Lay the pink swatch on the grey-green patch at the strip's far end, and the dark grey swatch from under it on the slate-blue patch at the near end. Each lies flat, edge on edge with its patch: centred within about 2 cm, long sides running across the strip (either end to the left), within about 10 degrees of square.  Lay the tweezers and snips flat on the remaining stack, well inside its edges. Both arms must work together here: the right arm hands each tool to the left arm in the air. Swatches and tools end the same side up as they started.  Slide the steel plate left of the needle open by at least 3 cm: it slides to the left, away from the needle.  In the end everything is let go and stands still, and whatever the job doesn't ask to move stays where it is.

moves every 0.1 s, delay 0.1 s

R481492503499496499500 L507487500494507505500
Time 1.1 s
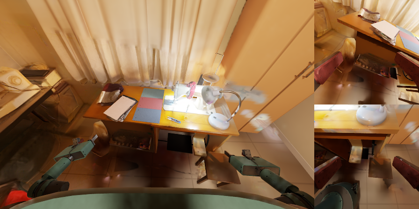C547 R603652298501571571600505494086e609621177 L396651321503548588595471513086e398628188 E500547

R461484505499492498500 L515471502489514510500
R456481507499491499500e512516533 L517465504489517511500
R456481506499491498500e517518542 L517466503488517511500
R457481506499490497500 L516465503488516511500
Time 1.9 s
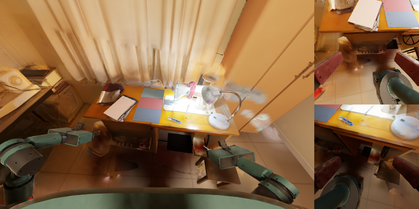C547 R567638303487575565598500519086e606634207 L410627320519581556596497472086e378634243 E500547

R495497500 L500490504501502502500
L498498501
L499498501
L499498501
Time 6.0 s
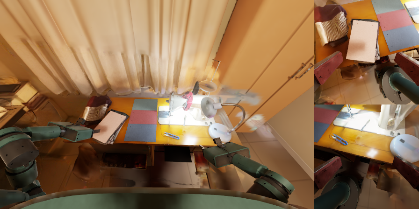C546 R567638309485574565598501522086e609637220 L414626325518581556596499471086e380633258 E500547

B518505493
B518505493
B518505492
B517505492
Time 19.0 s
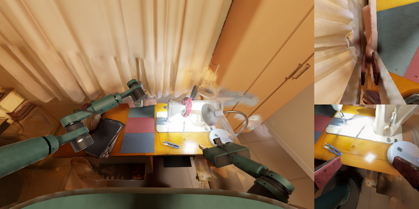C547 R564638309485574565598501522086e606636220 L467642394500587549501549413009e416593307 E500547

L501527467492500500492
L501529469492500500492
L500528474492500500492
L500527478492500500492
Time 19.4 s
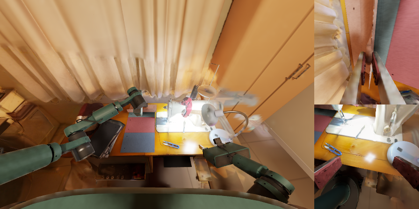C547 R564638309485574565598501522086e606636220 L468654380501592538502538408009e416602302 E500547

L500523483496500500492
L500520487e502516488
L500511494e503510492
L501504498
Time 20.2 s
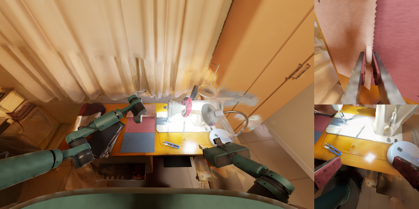C547 R564638309485574565598501522086e606636220 L466662375499594534502534406009e415607299 E500547

L500500500499500500518
L500500500500500500509
hold
hold
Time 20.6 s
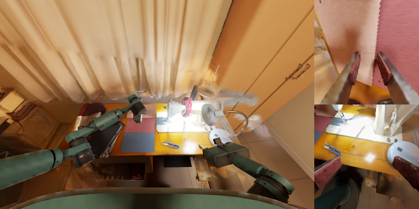C547 R564638309485574565598501522086e606636220 L467662375500594534502534406026e416606299 E500547

hold
L496484492499497499500
L492469484499493499500
L479476473496483497500
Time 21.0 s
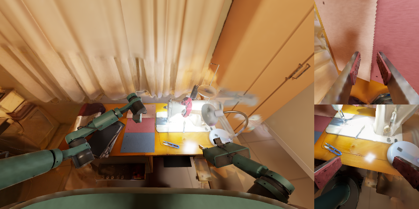C547 R564638309485574565598501522086e606636220 L466655371499594533506533406026e414608298 E500547

L468486464493475495500
L464492461493473495500
L464493461493473495500
L464497460492473495500
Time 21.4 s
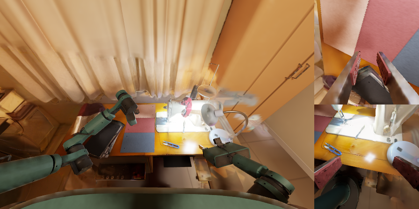C547 R564638309485574565598501522086e606636220 L451649355496597522546521414026e411615292 E500547

L465500461492473495500
L465504461493473495500
L465508460493473495500
L466510461492473495500
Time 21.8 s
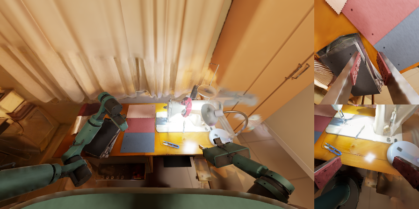C547 R564638309485574565598501522086e606636220 L436650339497600509579508439026e410623282 E500547

L467511462492473495500
L477516473495482497500
L488520485497491498500
L494518493499496499500
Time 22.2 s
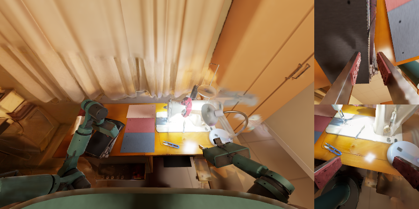C547 R564638309485574565598501522086e606636220 L425657327501600500593499464026e408630273 E500547

L498515498
L500508500
hold
hold
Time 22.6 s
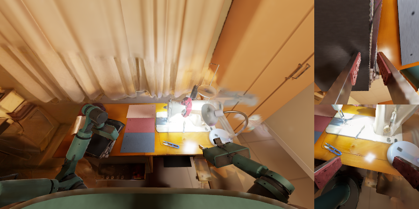C547 R564638309485574565598501522086e606636220 L425661327501600500594499465026e407631269 E500547

hold
L498500500
L496500501
L498500501
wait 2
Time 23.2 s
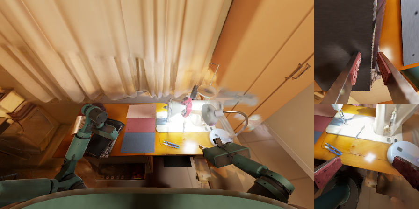C547 R564638309485574565598501522086e606636220 L424661327501600500594499465026e407631269 E500547

hold
L500500500500500500474
L500500500500500500474
L500500500500500500489
L500500500500500500492
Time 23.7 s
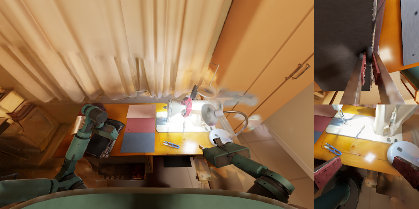C547 R564638309485574565598501522086e606636220 L424661327501600500594499465009e407631270 E500547

L500500500500500500492
L500500500500500500492
L498490500
L497480501
L498473502
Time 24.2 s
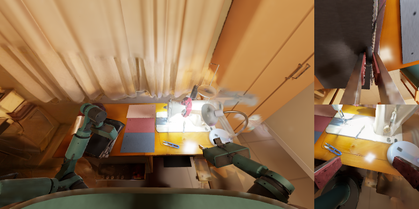C547 R564638309485574565598501522086e606636220 L422657327500600500594500466009e407630272 E500547

L499470501
L500483501
L500496501
hold
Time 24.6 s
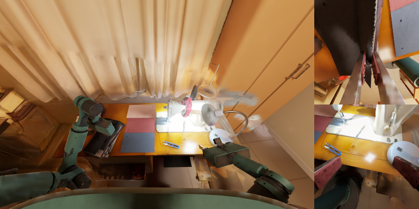C547 R564638309485574565598501522086e605636220 L422649328500600501594500465009e409628276 E500547

hold
R491507509504507500490 L515500497500511501492
R483515517508513500490 L530500494501522502492
R480517518509513500487e486500491 L534499493501525502492
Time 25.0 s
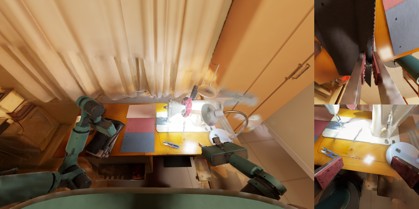C547 R561641314492570571599500512078e603636218 L428649326499600501587502451009e410627276 E500547

R480517518509513500489e483501497 L534499493501525502492
R480517519508513499487 L533500494501525502492
R480516519508512499490 L533500494502525501492
R482514519508511500489 L534499494502525501492
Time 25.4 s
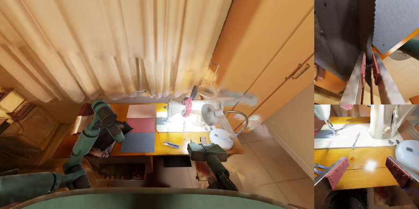C547 R553649321508561579600499491060e594637218 L443649323497600504562505421009e412626278 E500547

R485513520507510500491 L534499494502525502492
R487510521505508500492 L533499494502525501492
R489509521505507499494 L533499494502526501492
R491507521504506499494 L532501493502524501492
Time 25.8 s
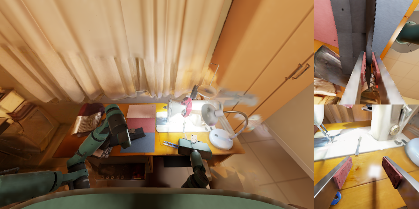C547 R547654330519554582597500477048e586637224 L458649320498600508526508404009e415625280 E500547

R493506522503504500500 L530503492502521500492
R496504523 L520511487501514500492
R498503523 L511518483501508500492
R498501523 L504523483500504500492e502517474
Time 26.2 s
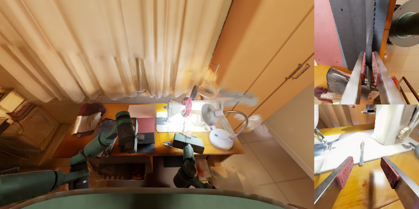C547 R545656340522551583597501474044e582637232 L468652315500599510503510401009e417625278 E500547

R499501523 L500525484e504518469
R500501523 L500524486
R500502523 L500520490
R499501513 L500511495
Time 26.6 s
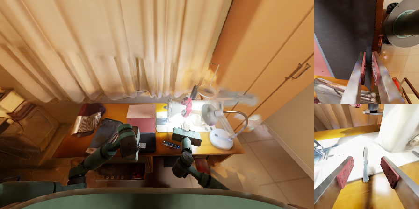C547 R545657350522551583597501474044e581636238 L468662309501599510502510401009e417631270 E500547

R500499503 L499503499e505503492
Le505502493
hold
hold
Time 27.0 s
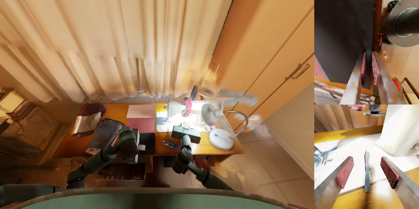C547 R545657351522551583597501474044e580636241 L468664309500599510502510401009e416632268 E500547

hold
hold
hold
R500509501500501500492 L500500500500500500518
R501517503500502500492 L500500500500500500518
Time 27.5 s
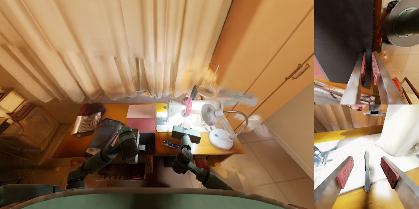C547 R545658351522551583596501473039e580636241 L468664309500599510502510401017e417632267 E500547

R501516502 L500500500500500500509
R500512500 Le511503488
R500508500 Le514503485
R500505500 L501500498
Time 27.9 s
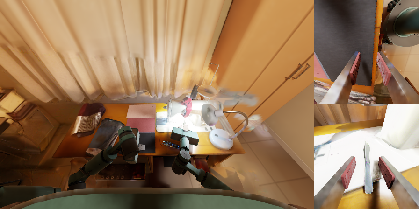C547 R545664351523551583596502472037e580636241 L468663309500599510502510401026e418632265 E500547

R500502500
hold
hold
hold
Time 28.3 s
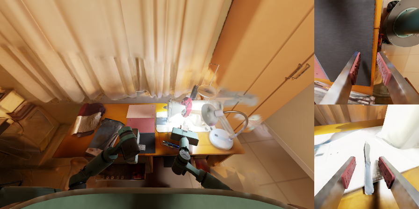C547 R545664352524551583596501472037e580636241 L468663309500599510502510401026e419632264 E500547

hold
hold
hold
hold
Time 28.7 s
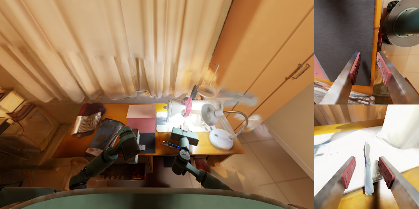C547 R545664352524551583596501472037e580636241 L468663309500599510502510401026e420632264 E500547

R500500500500500500463 L500487500500501499500
R500500500500500500463 L501473500
R500500500500500500479 L504477508497506494500
R500500500500500500491 L507485515494512488500e506493509
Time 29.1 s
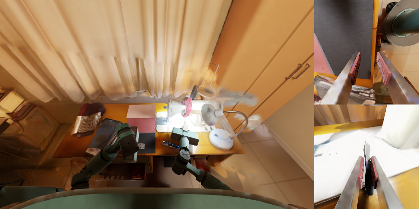C547 R545664352524551583596501472010e580636241 L469656310505600507497508400026e422631267 E500547

R500500500500500500491 L507488518493514486500e503493511
R500500500500500500491 L508489519493514486500
R500491496 L508489520493514486500
R500482492 L507490520493514486500
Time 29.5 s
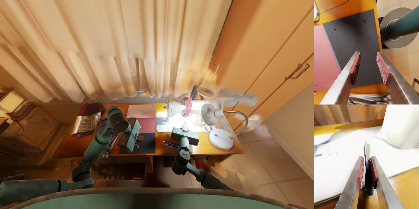C547 R545664351524551583596501472010e581636239 L471652318526596493476499403026e422626273 E500547

R498483472500498500491 L507489519493514486505
R496486454500497500491 L507488519493514486505
R480491461500487500491 L507489520493514486500
R465493474500478500491 L507489520493514486500
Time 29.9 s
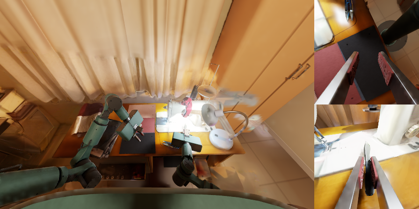C547 R541657337515551585598501482010e584637231 L475647325543587474454496412030e421619284 E500547

R459494481500474500491 L507488520493514486500
R456494485500472500491 L507487520493514486500
R456494485500472500491 L509491513494511489500
R455494485501472500491 L511495506496507492500
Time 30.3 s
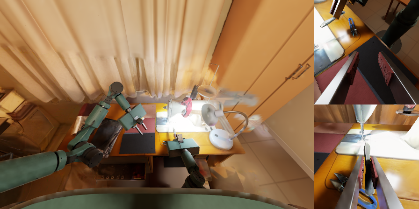C547 R521655329479551583597501524010e594637229 L479643333551574456436499423030e420609295 E500547

R455494485501472500491 L515501496498504496500
R455493485500471500491 L517505488
R455493485500471501491 L510504491
R456493485500472501491e512493542 L503502498
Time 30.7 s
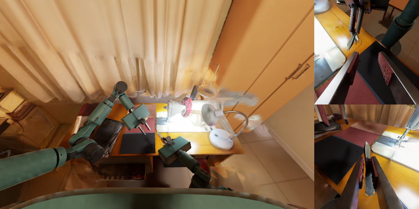C547 R500652323444550566577502563010e601637239 L484645329553570452433500426030e421606296 E500547

R476496493500485500491e505495525
R496498500
hold
hold
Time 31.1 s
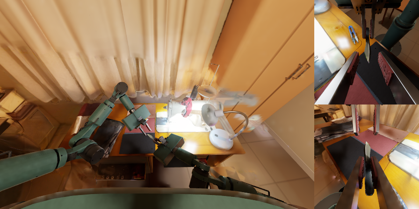C547 R494650321436550558568502574010e604635247 L484645330553571453433500426030e422607295 E500547

hold
L507509496
L514519491
L512518490
L509513492
L505507496500500499470
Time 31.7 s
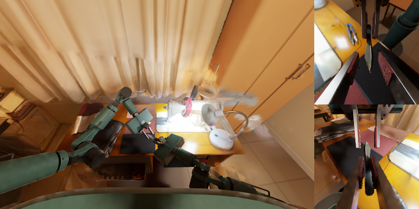C547 R494650321436550558568502574010e604635247 L489651327553571453434499425030e423609293 E500547

L501501499500501499470
L500500500500501500485
L500500500500500500491
L500499500500500500491
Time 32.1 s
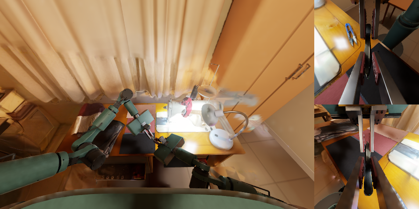C547 R494650321436550558568501573010e604635247 L489652326553570452433500426010e424609293 E500547

L500500500500500500491
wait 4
R500500500500500500525
R500500500500500500525
R500500500500500500515
hold
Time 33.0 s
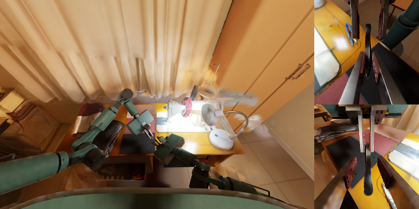C547 R494650321436550558568501573034e604635247 L489652326553570452433500426010e423609294 E500547

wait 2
R504497499 L485498511500498500491
R507494499 L470496523500497500491
R508494498 L461497518500487500491
R509494498 L457499510500477500491
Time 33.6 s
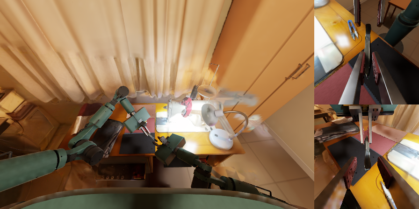C547 R496648320436550558568502573034e606635247 L480649333558570458440502420010e418612292 E500547

R511497499500499499500 L454503503499474500491
R512498500499498498500e517494512 L454503501499472500491
R515500500498498498507e521492515 L454504500500472500491
R517502500499497498507 L454504500500472500491
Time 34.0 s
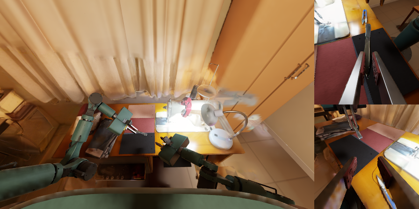C547 R502647320435552556566501575038e612633250 L460650335570570485479501402010e410625277 E500547

R518505501498496497507 L454503500500471500491
R519506501497496496505 L454503501499471500491
R519506501498496496507 L454503501499472500491
R519506501498496496506e527482520 L454502501500472500491e496512467
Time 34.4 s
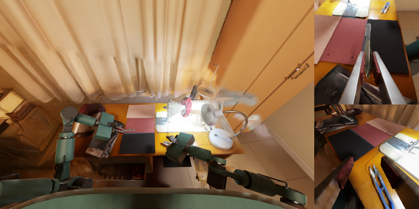C547 R510650320435557550562501579049e622628255 L439651336570570516523500403010e408633262 E500547

R520506502497496497508e528479522 L454502501500471500491e499510468
R520505503498496496506 L453502501500471500491
R517507501498497497505 L454502501500472500491
R514507501498497498500e519482513 L455503501500473500491
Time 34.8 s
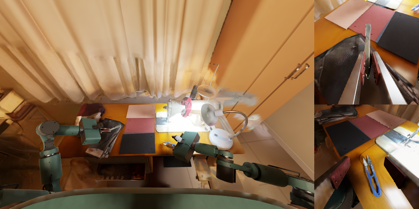C547 R517652320435562544557501582059e631621262 L418652338555570545563500422010e409637250 E500547

R509509501499498498500e514484513 L470511500499482500491
R506509502500499498500 L485518499499490500491
R503510500 L493517500500496500491
R501510500 L498515499e496502489
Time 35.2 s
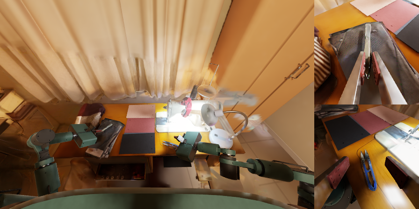C547 R520655320435563542555501584060e636618265 L409657338546571554577500436010e412637243 E500547

R500506500 L500508499e496502493
Re502496504 L500502499
Re503496504
hold
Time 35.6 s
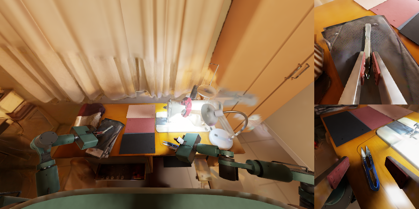C547 R520659319435564541554502584060e636617264 L409660337546571554577499436010e412638241 E500547

hold
hold
hold
hold
R502509502500499500495 L500500500500500500517
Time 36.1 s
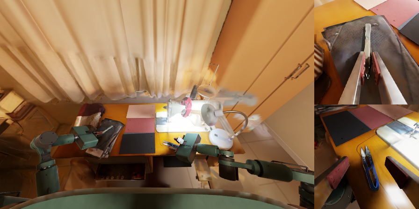C547 R520658319435564541555502584060e636617264 L409660337546571554577499436010e412638241 E500547

R504517504500499500495 L500500500500500500517
R504516504 L500500500500500500509
R501513502
R500509500e502497503
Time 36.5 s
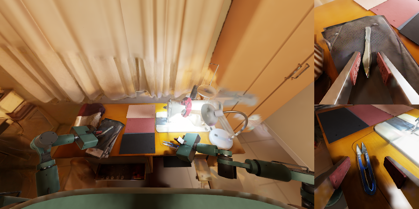C547 R521664322435564541554501584056e637617264 L409660337546571554577499436026e412638241 E500547

R500506500e503496505
R501503501
hold
hold
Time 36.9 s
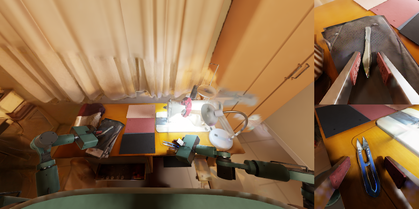C547 R521666321435564541554501584056e637617264 L409660337546571554577499436026e412638242 E500547

hold
R500499500500500500460 L501484498500501500500
R500499500500500500460 L501468496500503500500
R500500500500500500460 L516475498500512500500
R500500500500500500474 L532487500501521500500
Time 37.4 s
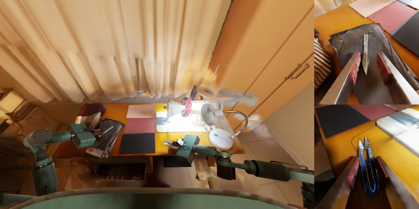C547 R521666321435564541554501584026e637617264 L412651336551571550571498430026e409637247 E500547

R500500500500500500475 L538492500501525500506
R500500500500500500475 L540494500500526500506
R498492500 L541494501500526500505e482494527
R497485500 L540494501500526500500e484491529
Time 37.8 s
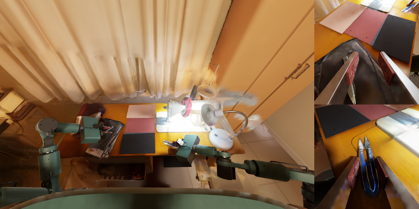C547 R521665321436565541554501584026e635617265 L430648336566570527538499408034e404635258 E500547

R484482500500504500490 L539494500500526501500
R471482499500508500490 L540493500501526500500
R460480498501510501490 L541493500501526500507
R455482498500511501490 L541494500500526500507
